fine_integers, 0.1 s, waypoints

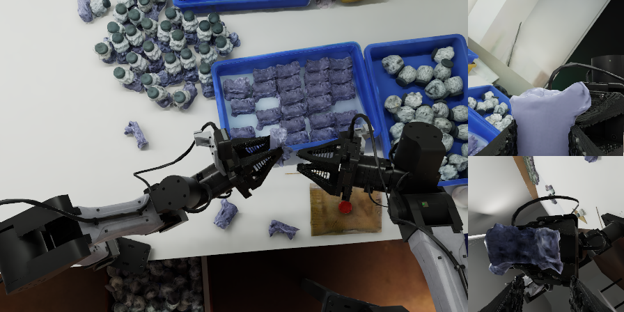R 261 -56 269, -3 98 -22, -53 -20 -82, 35. L 272 4 272, 66 -70 25, -69 -45 57, 33. Camera 97 30 952, 20 5 -98, 26 -97 0
26144,-5615,26940,-17466,4861,4266,3465,27200,383,27202,14561,-1389,14257,3256

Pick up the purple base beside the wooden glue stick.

26675,-4922,26257,-17508,5273,3878,3500,27190,419,27293,14544,-1389,14212,2164
